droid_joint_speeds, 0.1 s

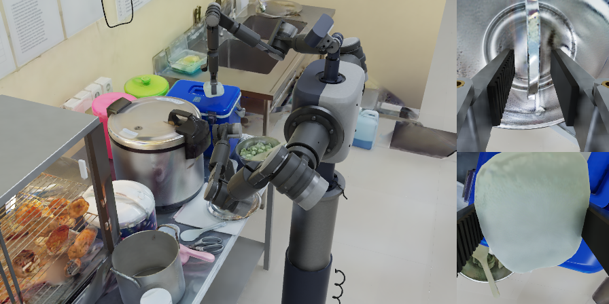R joints -20 59 54 -76 46 124 -5, 577 -430 356, 6 -14 -99, 42 -90 16, 65. L joints -123 -113 165 -64 -37 87 -124, 350 -98 70, -15 -16 -98, 73 -68 0, 29. Camera -258 1454 1426, 31 -76 -56, -93 -38 0

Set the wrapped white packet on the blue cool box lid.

[-0.10, -0.01, -0.08, -0.04, -0.02, -0.12, -0.03, 0.66, -0.06, 0.09, -0.09, -0.35, -0.06, 0.26, -0.06, 0.60]
